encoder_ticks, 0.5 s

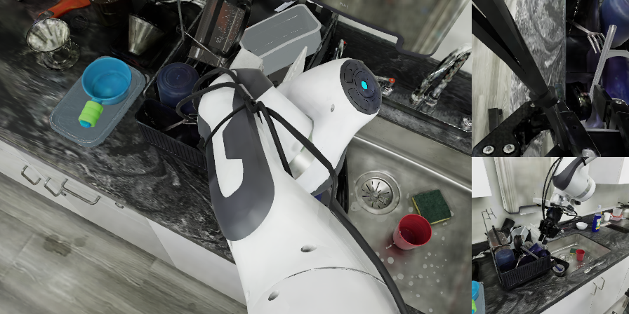R joints -16 8 31 -122 36 133 88, 557 231 253, 5 52 -85, 99 -16 -4, 32. Camera 220 101 1000, 38 12 -92, 32 -95 0
1862,2138,2398,662,2460,3566,3050,32

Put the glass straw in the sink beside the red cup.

1888,2311,2399,853,2400,3518,3089,32
